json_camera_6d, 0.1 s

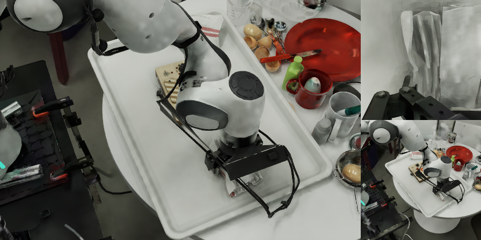R 129 118 1185, 1 55 83, -93 30 -19, 78. Camera 1060, 0 -56 -83
{"arm": {"position": [0.129, 0.118, 1.185], "rotation": [0.356, 0.777, -0.520, -0.934, 0.300, -0.191], "gripper": 0.078}}

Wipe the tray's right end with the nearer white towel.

{"arm": {"position": [0.084, 0.124, 1.167], "rotation": [0.378, 0.768, -0.517, -0.926, 0.313, -0.211], "gripper": 0.077}}
